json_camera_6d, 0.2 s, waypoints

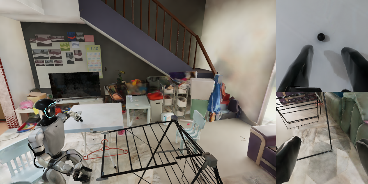R -371 609 1018, 95 31 4, -9 40 -91, 72. L -716 358 1723, 9 55 83, 99 2 -12, 37. Camera 907, 0 -95 -31
{"right": {"position": [-0.371, 0.609, 1.018], "rotation": [0.304, -0.863, -0.404, -0.093, 0.395, -0.914], "gripper": 0.072}, "left": {"position": [-0.716, 0.358, 1.723], "rotation": [0.086, -0.835, 0.543, 0.992, 0.023, -0.123], "gripper": 0.037}}

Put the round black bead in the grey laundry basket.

{"right": {"position": [-0.371, 0.609, 1.018], "rotation": [0.303, -0.863, -0.405, -0.093, 0.396, -0.914], "gripper": 0.072}, "left": {"position": [-0.722, 0.359, 1.727], "rotation": [0.088, -0.836, 0.541, 0.994, 0.036, -0.106], "gripper": 0.036}}
